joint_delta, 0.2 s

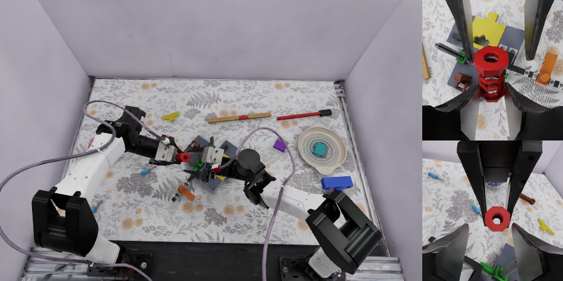R joints 42 100 47 53 -37 -14, 288 88 197, 18 98 0, 95 -18 25, 55. L joints -9 97 75 -59 60 96, 312 123 168, -5 -87 -49, -94 21 -26, 30. Camera -5 10 909, 46 2 -89, 2 -100 0

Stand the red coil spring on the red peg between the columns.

R505523529507516505499 L500500500500500500470
